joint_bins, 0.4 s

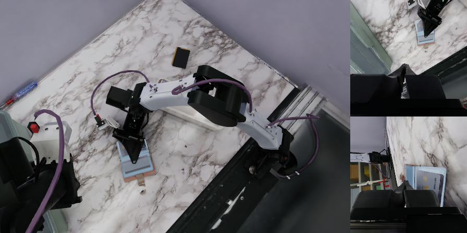R joints 27 137 95 -35 -67 -2, 314 32 30, -35 86 -37, 39 -23 -89, 0. L joints -25 98 108 -76 6 14, 320 152 243, 32 -26 -91, -64 -77 -1, 0. Camera 149 3 752, 21 -22 -95, -72 -69 0

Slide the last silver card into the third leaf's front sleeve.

126 134 141 113 129 119 99 128 128 128 128 128 128 1
